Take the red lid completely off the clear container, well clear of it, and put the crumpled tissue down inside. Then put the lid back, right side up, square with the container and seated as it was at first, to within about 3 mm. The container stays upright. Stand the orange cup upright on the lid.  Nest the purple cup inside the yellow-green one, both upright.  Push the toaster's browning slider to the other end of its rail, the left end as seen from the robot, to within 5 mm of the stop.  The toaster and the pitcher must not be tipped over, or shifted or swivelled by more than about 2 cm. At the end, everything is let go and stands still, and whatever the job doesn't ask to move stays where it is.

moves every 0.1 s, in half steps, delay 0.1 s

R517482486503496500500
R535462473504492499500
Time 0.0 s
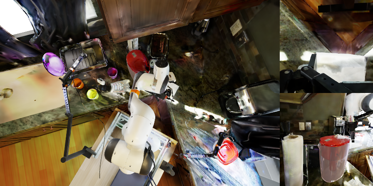C578 R536793307509595470415523547088e489692219

R565432450507484499500
R587406430509480498500
R599390415512478499500
R600382410512476499500
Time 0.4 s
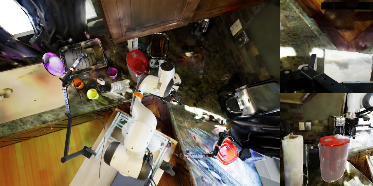C578 R547784300511596475411521541088e487695212

R597382409512474499500
R595386411512474499500
R595388411510472500500
R595390411511472501500
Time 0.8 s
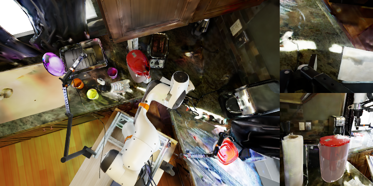C578 R562768288514598483407519532088e483699202

R597392409510472503500
R597392409510472503500
R596394408510472503500
R596394408510472503500
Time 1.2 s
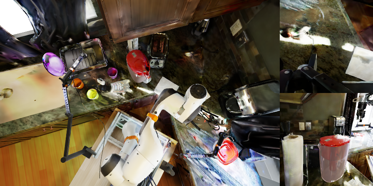C578 R576753276515599493403516520088e483702197

R595396403508470504500
R596398402508468504500
R585412411506472505500
R578426424504474505500
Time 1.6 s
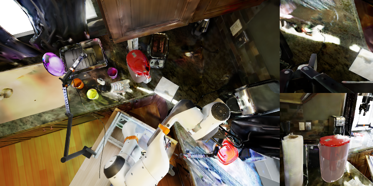C578 R590740261514599502401514507088e486703194

R571436435502476506500
R556452454500480503500
R556458451501482504500
R558462445501480504500
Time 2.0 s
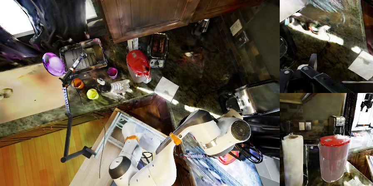C578 R598733253512599507401512498088e490702194

R565460434502478506500
R555466444501482504500
R556472441502480506500
R559478439502478506500
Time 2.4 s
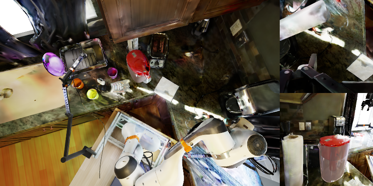C578 R606729244509599511401511490088e496701194

R566482431503478508500
R555484444502482506500
R553494444502482506500
R553504444503480508500
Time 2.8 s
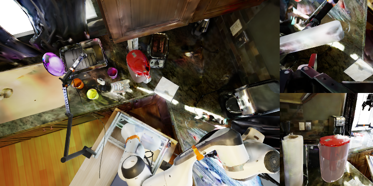C578 R614729235506599515402509481088e502701194

R558512437503478508500
R548508450505482506500
R546518454505484506500
R545526457505482506500
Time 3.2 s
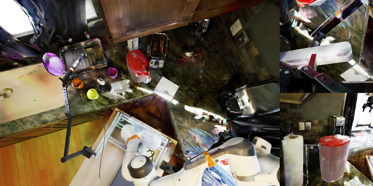C578 R622734226502599517404507473088e509701194

R548536455505482506500
R540528464505484506500
R541534468504486505500
R545542470505486504500
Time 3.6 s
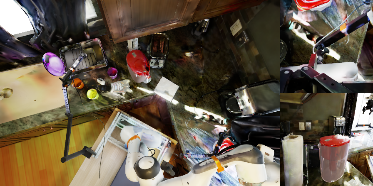C578 R627741220497598520406504467088e515702193

R548552468504484502500
R545542473503488500500
R544548476503488500500
R547554476502488499500
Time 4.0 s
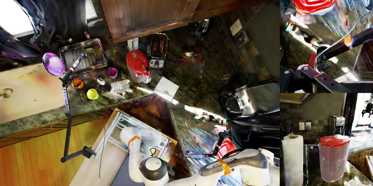C578 R632751217493597522408502462088e521704192

R552564475503488500500
R545552480503490498500
R545556483504490499500
R546562484506488498500
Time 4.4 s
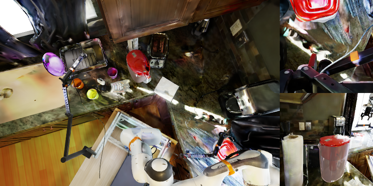C578 R637761214490597522409500458088e526707191

R548572483506488498500
R543560487506490498500
R544562488506490498500
R546566487506490498500
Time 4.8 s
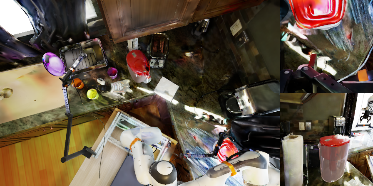C578 R641772212487597522411499454088e531711188

R550576486504490499500
R544560488504492499500
R545564490506492498500
R546568487506492498500
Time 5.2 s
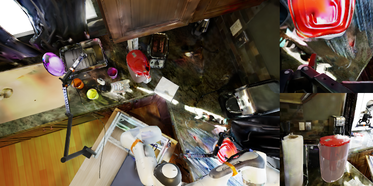C578 R645783211485596523413498451088e536716185

R549578485505490496500
R543560487505492496500
R538562491505494496500
R534556491505494496500
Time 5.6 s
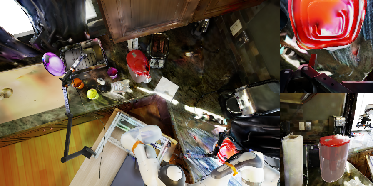C578 R648794210484596524414498449088e541722183

R533556490503494498500
R530550489502496496500
R528542491
R525534493
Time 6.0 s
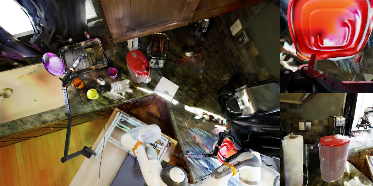C578 R650802210483595525415498447088e543726181

R522528493
R519524492
R518522494
R515522493
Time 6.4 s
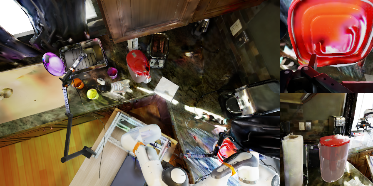C578 R651806209483595525415499448088e544728181

R515522493
R514522495
R514516495
R512512496
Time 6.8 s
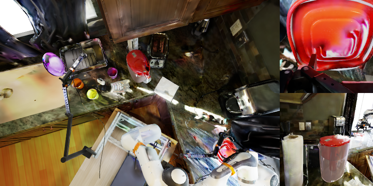C578 R651808209483595525415499448088e545729180

R514508495
R514506495
R514504495
R514504495
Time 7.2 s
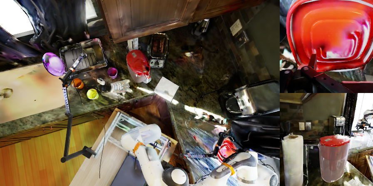C578 R652809209483595525415499447088e545729180

R509504495
R508504497
R504502499
hold
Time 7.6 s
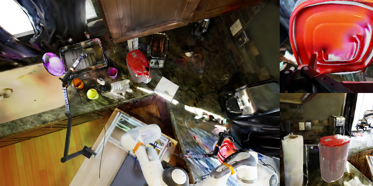C578 R653809209485596525415500447088e545729180

hold
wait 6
R502510503501496502500
R505520506
R506526511500494503500
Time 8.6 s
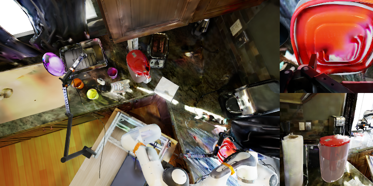C578 R653810209484596524416500446088e546730180

R506528511
R505520509
R502516503
R502516499
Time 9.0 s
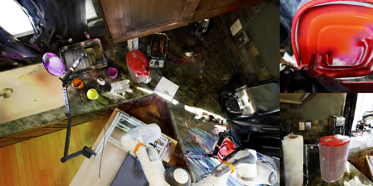C578 R654814211483596524417499444088e548732180

R503518498
R502520499
R501518502
R501512502
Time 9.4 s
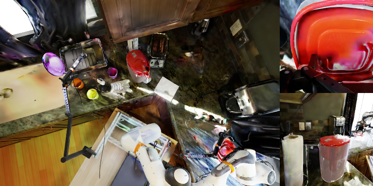C578 R654816210483596524417499444088e548733180

R501506502
hold
hold
hold
R500502500500500500480
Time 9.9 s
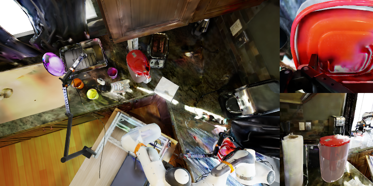C578 R654817211483596524417499444088e548733180

R499502498500500500480
R499502498500500500483
R497502500500498500489
R497502500500498500489
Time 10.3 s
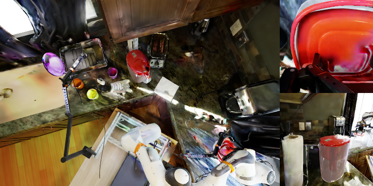C578 R654817211483596524417499444079e548733180

R497502500500498500489
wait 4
R498484501
R498466501
R496436495
R494404492
R483406462
R472418435
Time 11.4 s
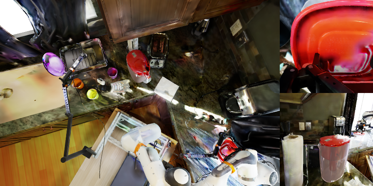C578 R655810209484596524418500443079e547732180

R465438419
R462456413
R462468413
R462474415504498502490
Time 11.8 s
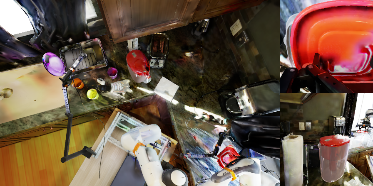C578 R651805195484596523418500443079e543730178

R472476441
R473480440
R474482434
R473482422
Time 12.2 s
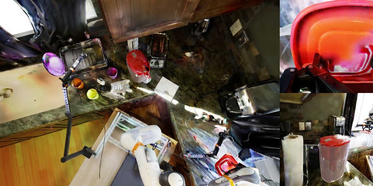C578 R647804184484596523418500443079e539730175

R478484436
R477488432504498502490
R476490427
R475490418
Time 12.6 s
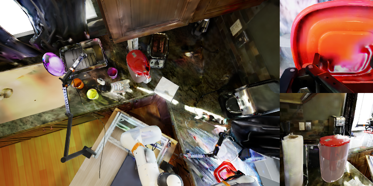C578 R644804173484596523419500442079e537732173

R478488436
R479504438
R479520438504498502490
R478534433
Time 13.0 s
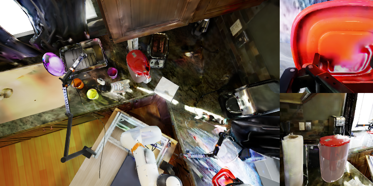C578 R641806161483596522419500442079e536734171

R483524452
R489538470
R495552484
R497568487
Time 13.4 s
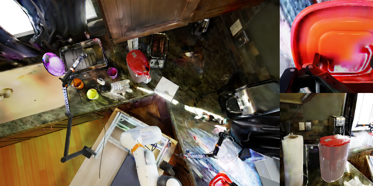C578 R638814155482596523419499441079e536738169

R502556493
R504560499
R505556504
R505552504
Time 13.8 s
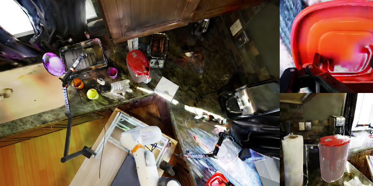C578 R638825153482595524419500441079e536743167

R504544505
R504536505
R505522504
R504516502
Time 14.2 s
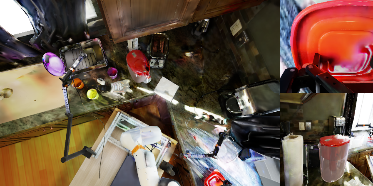C578 R638833154482595525420500441079e536747166

R504510502
R504508502
R504508502
R504510502
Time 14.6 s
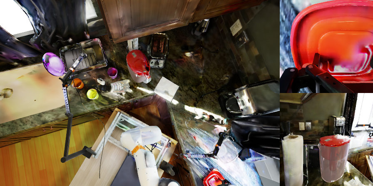C578 R638836154482595525420500440079e536748165

R504510502
R504506502
R504500502
R504500502
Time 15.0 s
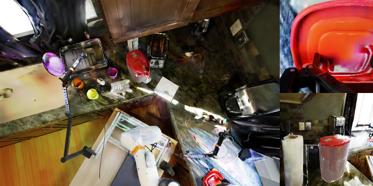C578 R638837154482595524420500440079e537749165

R504500502
R504500502
hold
hold
hold
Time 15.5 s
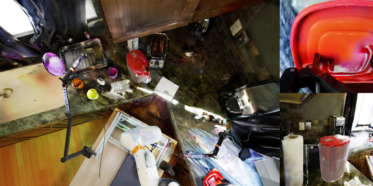C578 R639837154483595524420500441079e537749165

hold
hold
hold
hold
R497500502500500500514
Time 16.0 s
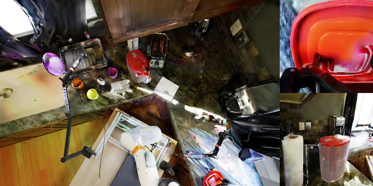C578 R639837154483595524419500441079e537749165

R497500502500500500509
R497500500500500500509
R497496500
R499492496
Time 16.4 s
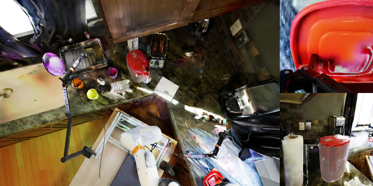C578 R639839154483595524419500441088e536749165

R499490496
R499490496
R500492497
R500492500
R501492502
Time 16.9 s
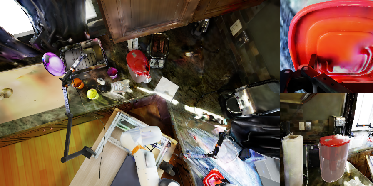C578 R638838154483596524419500441088e536749165

R501494502
R498468501
R497442502
R486402511499502506500
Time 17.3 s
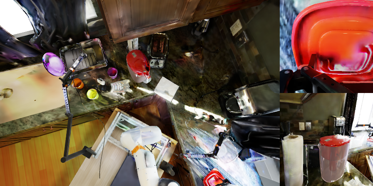C578 R639835154484596524419501441088e536747165

R472370519499504508500
R457356533497508512491
R446354545497510515491
R437360552496512518489
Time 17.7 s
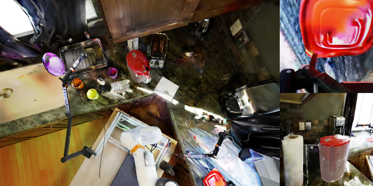C578 R636815157482596523417498444079e533739167

R432366556498512520495
R427372557498514520490
R426376558498514520494
R420380563498516520490
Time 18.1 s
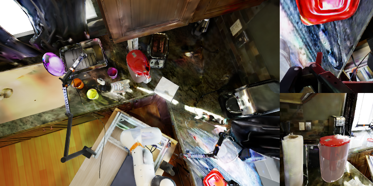C578 R628794165475594523414490449068e528728171

R418384567498518520494
R411390572499518521489
R407396575499520521494
R400406580499522521489
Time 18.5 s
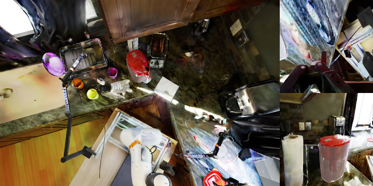C578 R616776176469592524411481457055e522719176

R397414585499522521494
R403434581499520518487
R412450573499518516492
R422460569501518514494
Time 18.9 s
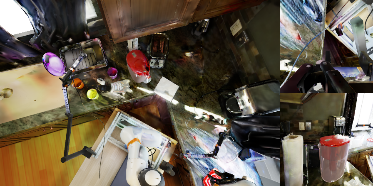C578 R603764188464589526410473467042e513712180

R441474551501514512500
R445478553503512510494
R443478560503514510494
R436474570503514510495
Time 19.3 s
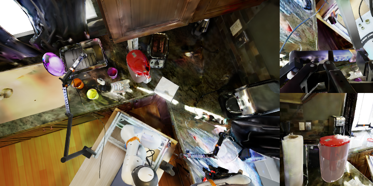C578 R595760196461588528409468473036e506709183

R449476555503512508500
R449478558503512508494
R449482565505514509494
R442482575505516509494
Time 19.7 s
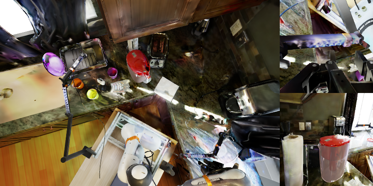C578 R588757205459586531409464479030e501707185

R455486560505512506500
R456488564505512504495
R457490572505514504495
R453490582508516504500
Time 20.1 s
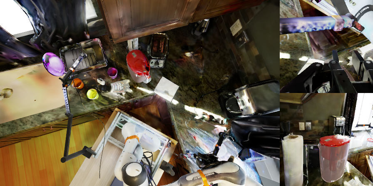C578 R581756215456584532410459485024e495706187

R463490567507512502500
R463494567508512501495
R462494572508514501495
R457496584508516501500
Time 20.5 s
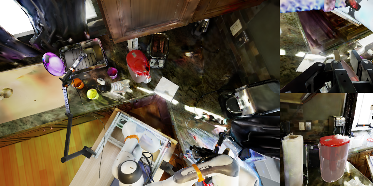C578 R575756225455582534411456490019e491706188

R464494568507514499500
R466498570507512499500
R468500576510514500500
R464504587511514501500
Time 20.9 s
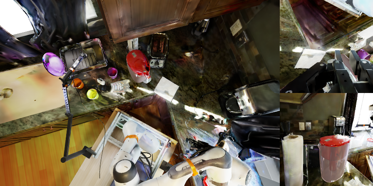C578 R570757236455581537412453495019e487706189

R470502569510512500500
R471504571508510501493
R472506575508512501493
R471510586508512501495
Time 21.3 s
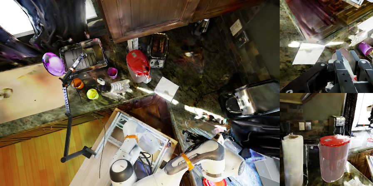C578 R566760247454579540413451498012e484707189

R476506570509510498500
R476508570510510500500
R477510574510510500500
R477514584511512501500
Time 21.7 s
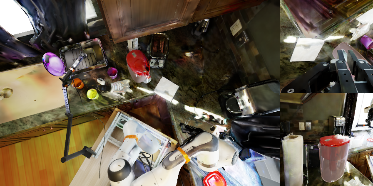C578 R563763258454578543414449501012e483707190

R482508568510510500500
R483510569508508501500
R484512574508508501500
R482516585510508500500
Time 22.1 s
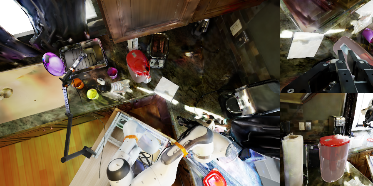C578 R560768268454576546415447504012e482707190

R486510569508506501500
R488512573508506501494
R490514579508506501494
R490518589508506501500
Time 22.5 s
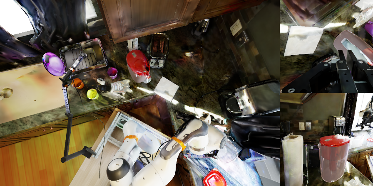C578 R558772279455575549416446505006e484706191

R492512572507504502500
R494516573507504502500
R497518578508506501500
R496522589508506501500
